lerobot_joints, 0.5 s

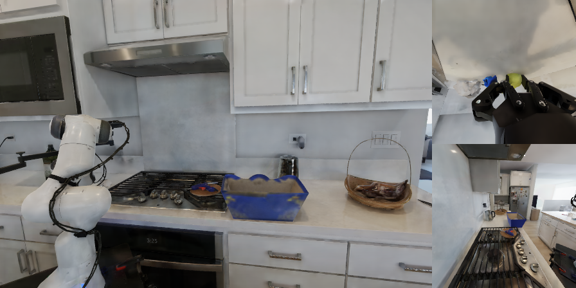R joints 65 33 24 -108 -105 163 102, 10 739 23, 19 68 -71, -97 25 -2, 34. Camera 51 -812 519, 54 82 -17, 83 -55 -3
{"j1.pos": 65.0, "j2.pos": 32.7, "j3.pos": 23.6, "j4.pos": -107.5, "j5.pos": -105.1, "j6.pos": 163.2, "j7.pos": 101.9, "grip.pos": 39}

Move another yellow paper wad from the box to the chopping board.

{"j1.pos": 64.8, "j2.pos": 34.4, "j3.pos": 24.0, "j4.pos": -107.0, "j5.pos": -103.5, "j6.pos": 162.5, "j7.pos": 99.8, "grip.pos": 60}
